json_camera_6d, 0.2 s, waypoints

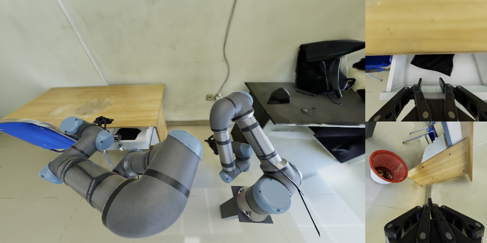R 190 156 883, -63 -5 77, -14 -97 -18, 0. L -452 121 735, 1 35 94, 100 -3 0, 53. Camera 548, -3 -70 -72
{"right": {"position": [0.190, 0.156, 0.883], "rotation": [-0.764, 0.222, -0.606, -0.139, -0.974, -0.181], "gripper": 0.000}, "left": {"position": [-0.452, 0.121, 0.735], "rotation": [-0.028, -0.938, 0.346, 1.000, -0.030, 0.001], "gripper": 0.053}}

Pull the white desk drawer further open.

{"right": {"position": [0.190, 0.156, 0.883], "rotation": [-0.767, 0.221, -0.603, -0.138, -0.974, -0.182], "gripper": 0.000}, "left": {"position": [-0.450, 0.132, 0.726], "rotation": [-0.029, -0.940, 0.340, 0.999, -0.033, -0.005], "gripper": 0.053}}
